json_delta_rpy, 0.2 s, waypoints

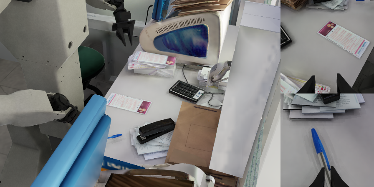R 296 -192 40, 70 18 -69, 34 -94 10, 8. L 239 247 176, 48 -67 -57, -82 -58 -2, 27. Camera 705 -997 989, -24 73 -64, 95 31 0

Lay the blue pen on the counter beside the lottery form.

{"right": {"position": {"x": 1.0, "y": 66.0, "z": 1.0}, "rotation": {"roll": 1.2, "pitch": -1.2, "yaw": 4.1}, "grip": 0.00}, "left": {"position": {"x": 0.0, "y": 0.2, "z": -0.2}}}
